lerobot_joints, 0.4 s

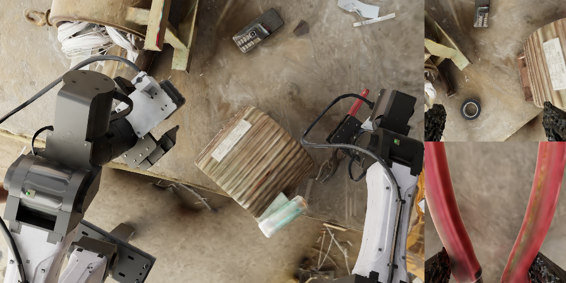R joints 9 130 106 -60 1 18, 458 -139 43, 10 0 -99, -16 -99 -2, 62. L joints 12 76 88 -70 19 28, 311 218 295, 55 -22 -80, -37 -93 0, 79. Camera 285 122 967, 4 0 -100, 47 -88 2
{"right_j1.pos": 9.1, "right_j2.pos": 130.0, "right_j3.pos": 106.1, "right_j4.pos": -59.9, "right_j5.pos": 0.9, "right_j6.pos": 18.1, "right_grip.pos": 66, "left_j1.pos": 11.8, "left_j2.pos": 75.8, "left_j3.pos": 88.1, "left_j4.pos": -70.0, "left_j5.pos": 19.5, "left_j6.pos": 27.6, "left_grip.pos": 84}

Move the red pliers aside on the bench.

{"right_j1.pos": 2.2, "right_j2.pos": 135.2, "right_j3.pos": 115.4, "right_j4.pos": -66.4, "right_j5.pos": 0.3, "right_j6.pos": 7.1, "right_grip.pos": 32, "left_j1.pos": 11.8, "left_j2.pos": 75.8, "left_j3.pos": 88.1, "left_j4.pos": -70.0, "left_j5.pos": 19.5, "left_j6.pos": 27.6, "left_grip.pos": 84}
